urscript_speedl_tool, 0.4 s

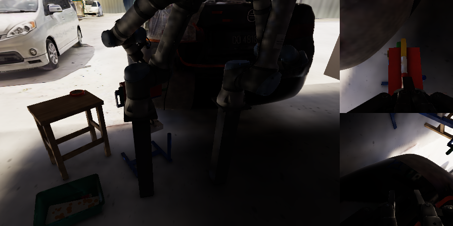R 499 431 1187, -69 59 42, -71 -65 -25, 27. L -134 382 1218, 45 83 34, 56 3 -83, 0. Camera 1096, 0 49 87, 100 0 0

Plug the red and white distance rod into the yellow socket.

speedl(in_tool([0.000, 0.000, 0.000, 0.00, 0.00, 0.00]), a=5) # right
rq_move(179) # right
speedl(in_tool([0.003, -0.004, 0.033, 0.00, 0.00, 0.00]), a=5) # left
rq_move(186) # left
